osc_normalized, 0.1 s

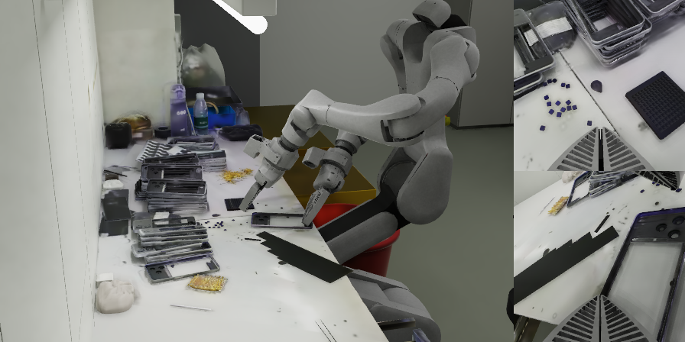R 379 116 20, 58 54 -61, 23 -83 -51, 0. L 545 35 45, 45 -29 -84, -56 -83 -1, 1. Camera 852 1772 809, -18 -92 -35, -98 19 0

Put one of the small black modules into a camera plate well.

[0.000, 0.000, 0.000, 0.000, 0.000, 0.000, 1.00, -0.006, -0.002, -0.003, 0.005, 0.009, 0.001, 1.00]
